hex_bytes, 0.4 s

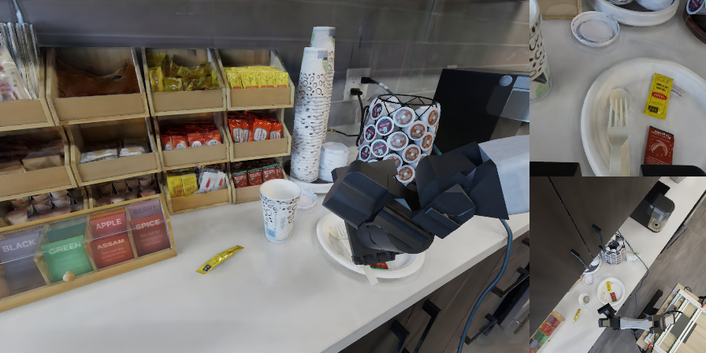R 179 342 348, 1 65 76, 98 -15 11, 10. Camera 405, 1 47 88, 100 -2 0

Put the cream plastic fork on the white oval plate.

8209B3B037157FC8BCFFB
